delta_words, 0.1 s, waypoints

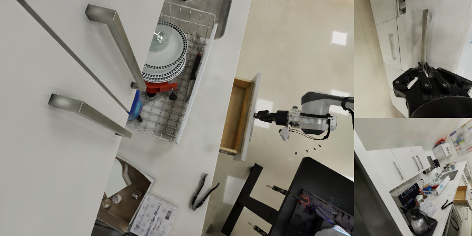R 406 1057 231, -81 55 20, -53 -84 14, 17. Camera 938, 0 98 20, 100 0 0

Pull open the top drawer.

R right 52 up 1 near 13 tipaway 0 close 17
